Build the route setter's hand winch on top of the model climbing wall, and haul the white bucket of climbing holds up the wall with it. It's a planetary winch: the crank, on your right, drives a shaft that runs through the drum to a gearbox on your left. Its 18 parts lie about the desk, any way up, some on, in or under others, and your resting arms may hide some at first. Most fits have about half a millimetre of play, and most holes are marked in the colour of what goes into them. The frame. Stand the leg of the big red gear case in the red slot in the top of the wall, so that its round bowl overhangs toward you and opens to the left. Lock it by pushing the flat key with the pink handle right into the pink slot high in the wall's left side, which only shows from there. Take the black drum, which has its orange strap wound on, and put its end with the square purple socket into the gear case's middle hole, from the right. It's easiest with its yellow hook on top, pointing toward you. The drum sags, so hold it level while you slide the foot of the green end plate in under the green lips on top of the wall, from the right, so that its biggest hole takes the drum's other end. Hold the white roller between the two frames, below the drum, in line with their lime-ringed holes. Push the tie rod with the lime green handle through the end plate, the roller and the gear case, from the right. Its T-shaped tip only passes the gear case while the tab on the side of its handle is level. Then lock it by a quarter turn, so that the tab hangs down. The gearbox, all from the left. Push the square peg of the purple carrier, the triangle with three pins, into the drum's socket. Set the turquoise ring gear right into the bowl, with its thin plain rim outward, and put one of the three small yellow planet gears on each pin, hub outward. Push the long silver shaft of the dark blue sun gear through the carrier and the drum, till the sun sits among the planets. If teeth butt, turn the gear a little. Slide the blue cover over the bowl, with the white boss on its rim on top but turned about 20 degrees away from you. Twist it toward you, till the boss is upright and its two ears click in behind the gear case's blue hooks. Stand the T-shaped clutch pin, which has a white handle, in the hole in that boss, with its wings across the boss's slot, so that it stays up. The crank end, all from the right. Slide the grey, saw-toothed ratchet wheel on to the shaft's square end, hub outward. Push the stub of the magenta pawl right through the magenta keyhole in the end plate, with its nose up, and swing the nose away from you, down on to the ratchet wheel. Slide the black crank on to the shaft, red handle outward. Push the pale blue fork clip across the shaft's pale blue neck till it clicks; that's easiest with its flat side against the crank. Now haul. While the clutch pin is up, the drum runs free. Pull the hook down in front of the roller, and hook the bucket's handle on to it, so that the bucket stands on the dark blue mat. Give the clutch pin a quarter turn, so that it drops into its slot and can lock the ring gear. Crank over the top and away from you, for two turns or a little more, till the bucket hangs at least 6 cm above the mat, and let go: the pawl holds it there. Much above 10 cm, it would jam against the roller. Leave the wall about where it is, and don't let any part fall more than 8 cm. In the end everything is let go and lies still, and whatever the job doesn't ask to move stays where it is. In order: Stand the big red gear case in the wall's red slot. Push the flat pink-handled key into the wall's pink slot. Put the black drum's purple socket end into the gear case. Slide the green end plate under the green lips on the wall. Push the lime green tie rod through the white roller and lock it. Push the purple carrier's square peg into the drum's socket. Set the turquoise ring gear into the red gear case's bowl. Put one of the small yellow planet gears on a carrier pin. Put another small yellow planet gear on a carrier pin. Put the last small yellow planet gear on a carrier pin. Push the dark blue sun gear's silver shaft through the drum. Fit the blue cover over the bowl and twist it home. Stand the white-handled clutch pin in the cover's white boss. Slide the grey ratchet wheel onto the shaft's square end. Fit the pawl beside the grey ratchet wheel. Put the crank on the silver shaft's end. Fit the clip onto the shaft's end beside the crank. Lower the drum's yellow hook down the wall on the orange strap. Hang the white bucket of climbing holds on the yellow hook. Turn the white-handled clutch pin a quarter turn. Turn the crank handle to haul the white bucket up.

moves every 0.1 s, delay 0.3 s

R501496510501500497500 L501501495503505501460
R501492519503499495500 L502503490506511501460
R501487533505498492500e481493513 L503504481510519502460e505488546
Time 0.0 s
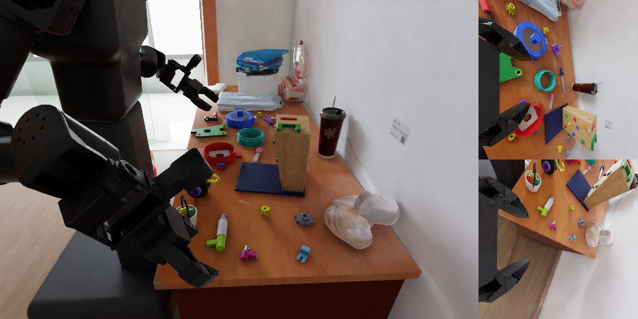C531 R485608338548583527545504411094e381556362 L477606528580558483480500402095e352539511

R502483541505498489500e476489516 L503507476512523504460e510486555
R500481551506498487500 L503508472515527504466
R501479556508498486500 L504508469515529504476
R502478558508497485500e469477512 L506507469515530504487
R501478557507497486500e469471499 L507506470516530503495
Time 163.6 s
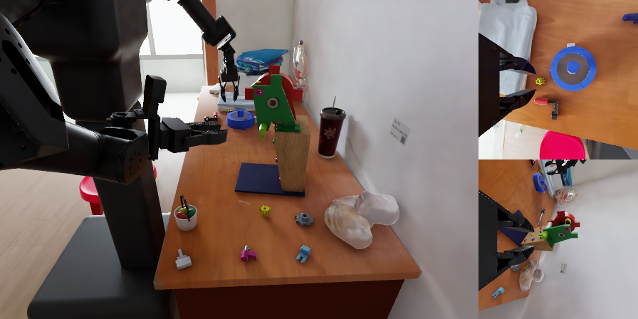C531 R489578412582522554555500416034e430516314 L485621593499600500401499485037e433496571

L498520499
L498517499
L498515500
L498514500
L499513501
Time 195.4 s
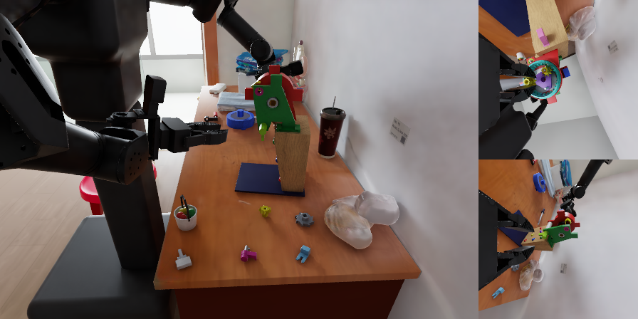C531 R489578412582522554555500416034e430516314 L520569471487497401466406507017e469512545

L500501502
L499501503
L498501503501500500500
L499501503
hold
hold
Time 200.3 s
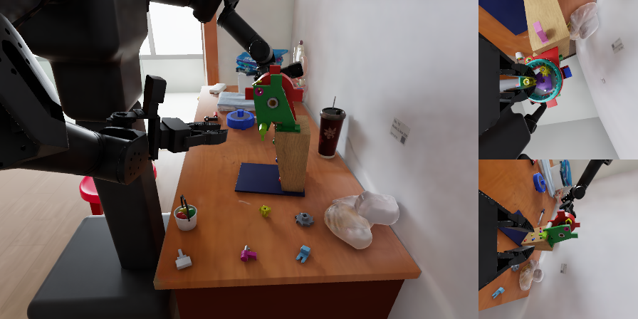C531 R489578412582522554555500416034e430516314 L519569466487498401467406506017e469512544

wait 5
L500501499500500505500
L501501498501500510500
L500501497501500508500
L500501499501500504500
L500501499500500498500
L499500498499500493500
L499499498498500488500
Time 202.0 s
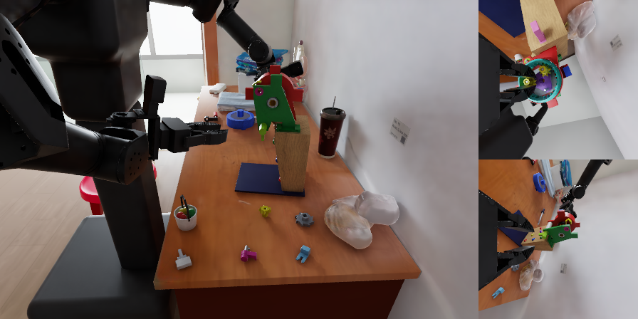C531 R489578412582522554555500416034e430516314 L519570466487499401460408507017e468512545

L500500499501500507500
L501501499502500511500
L501501499501500507500
hold
hold
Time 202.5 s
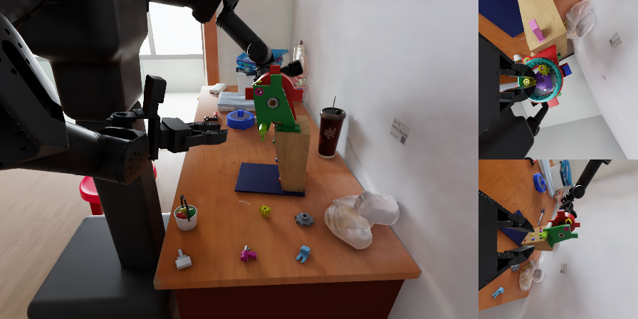C531 R489578412582522554555500416034e430516314 L519570465487498401462408507017e468513545

hold
L500500499500500500514
L500500499500500500508
L499500499500500500506
hold
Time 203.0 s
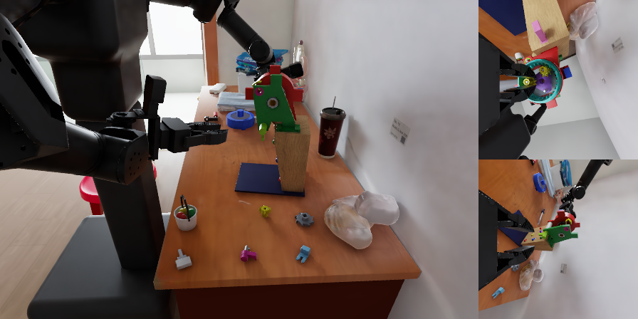C531 R489578412582522554555500416034e430516314 L519570465487498401466406506018e469512544

hold
hold
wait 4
R504507498497496502522 L504499509
R508514495494493504522 L508498517
R517521489489490506516 L507501527503497494500
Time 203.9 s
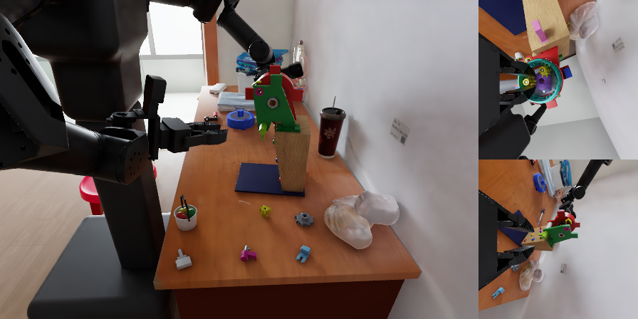C531 R489578412582522554555500416034e430516313 L519570465487498401466406506024e469512545

R521527489486486508506 L504502533506494489500
R526529486483483509500 L494504532509489481500
R528533484482481510500 L485505524512487475500
R532533482481481509500 L477502517511487474500
R532534483481481509500 L477501513511487474500
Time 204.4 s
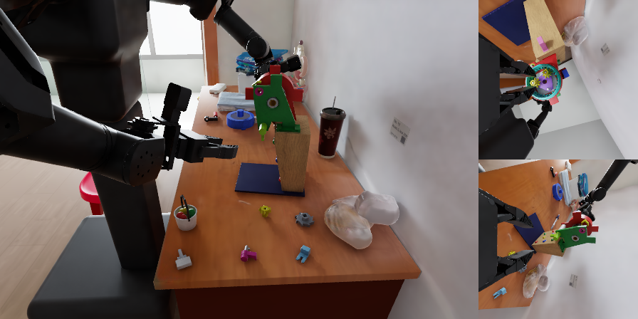C531 R493590409565542563571495430055e430510312 L521571476494506400454411497024e463510551

R532533485482481510500 L475504512511487474500
R532534484482482510500 L474506513511487474500
R530529485483484508500 L473507513511486475500
R526526487485486507500 L474508513511486475500
R520519490490490506500 L476508512510488478500
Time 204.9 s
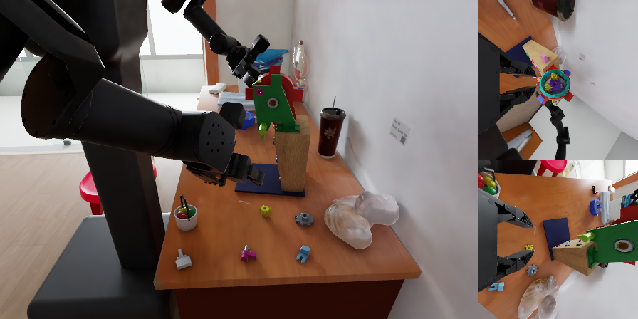C531 R505610402528574561593495464055e441510315 L513574486528524407422449463024e435506569

R514514492493494504500 L478508511509489481500
R508508494496497502500 L483507509507492486500
R503502498 L486507506505495491500
R501501498 L494505504503497496500
L497504502
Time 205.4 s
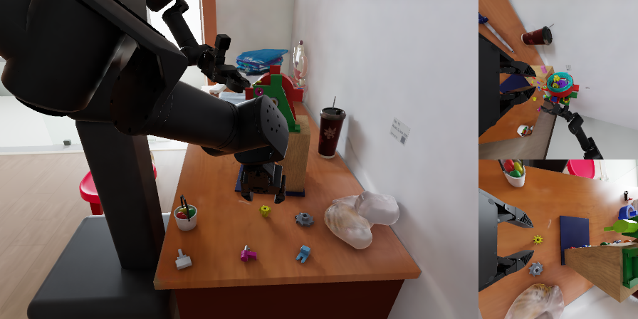C531 R514621397507587549599501484055e456515323 L502576493560522423422496438024e419506573

L499502502
L499502501
L499502500
L499502500
L499502500
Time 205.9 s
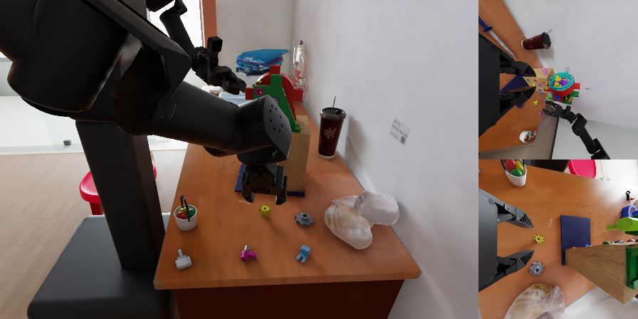C531 R514621396507587549599501484055e457515324 L501577494563521425423500436024e418506573

L499502500
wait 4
R501506504500501500500
R501513508500502500500
R500519511500503500500
R500522511500504500500
R499520509
R499516507
